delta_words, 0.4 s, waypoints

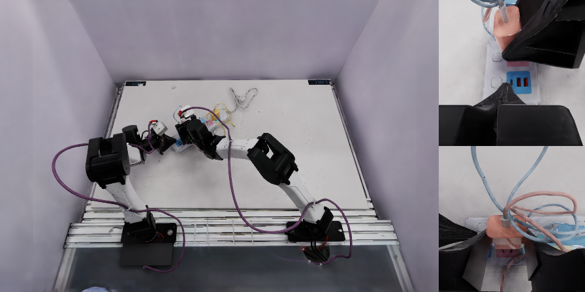R -171 871 603, -57 34 75, 80 1 60, 42. L -222 898 570, 76 27 59, 61 -1 -79, 0. Camera 946, -2 86 51, 100 2 0

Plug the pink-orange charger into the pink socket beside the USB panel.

R left 3 down 4 near 1 ccw 1 close 42 L left 4 down 22 near 8 tipnear 5 ccw 2 tipleft 1
